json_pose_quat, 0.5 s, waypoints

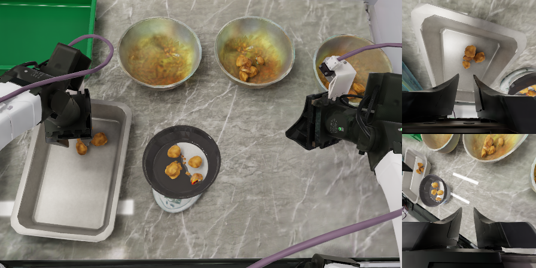R 292 -260 161, 54 49 -69, 39 -87 -32, 30. L 299 188 69, 19 2 -98, 9 -100 0, 36. Camera 3 -10 848, 37 -8 -93, -2 -100 8
{"right": {"position": [0.292, -0.260, 0.161], "rotation": [0.223, -0.909, -0.132, -0.328], "gripper": 0.030}, "left": {"position": [0.299, 0.188, 0.069], "rotation": [0.003, -0.994, -0.047, -0.096], "gripper": 0.036}}

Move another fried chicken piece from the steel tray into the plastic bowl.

{"right": {"rotation": [0.222, -0.909, -0.131, -0.327]}, "left": {"position": [0.304, 0.187, 0.040], "rotation": [0.003, -0.992, -0.065, -0.104]}}
